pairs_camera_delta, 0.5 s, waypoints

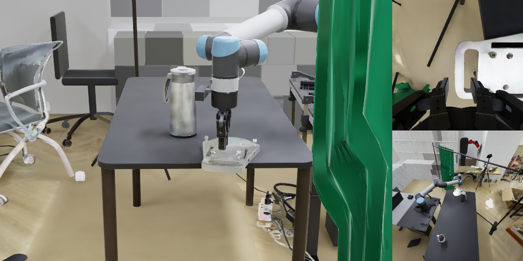R 79 33 1648, -1 95 30, 18 -29 94, 34. Camera 614, 1 -95 -30

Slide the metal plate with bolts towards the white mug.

position x=+0 y=+65 z=+20 rotation rx=+0.1 ry=+0.0 rz=-0.1 grip=+1
